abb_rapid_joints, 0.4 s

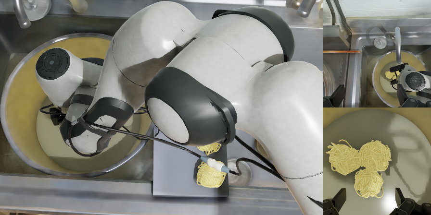R joints 42 61 10 -97 -29 155 59, 381 193 -162, 6 -2 -100, 25 -97 4, 86. L joints 3 -63 6 -161 3 124 8, 350 355 385, 46 0 -89, -3 -100 -2, 89. Camera -39 -14 950, 38 1 -92, 3 -100 0
T_ROB_R: MoveAbsJ [41.8,60.5,10.5,-97.0,-29.2,154.9,59.2], vmax, fine, tool0;
T_ROB_R: g_MoveTo 85.7;
T_ROB_L: MoveAbsJ [2.8,-63.1,6.3,-160.5,3.5,124.5,7.7], vmax, fine, tool0;
T_ROB_L: g_MoveTo 89.5;

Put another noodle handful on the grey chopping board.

T_ROB_R: MoveAbsJ [42.4,66.0,9.8,-92.1,-29.9,157.1,58.6], vmax, fine, tool0;
T_ROB_R: g_MoveTo 86.0;
T_ROB_L: g_MoveTo 89.6;
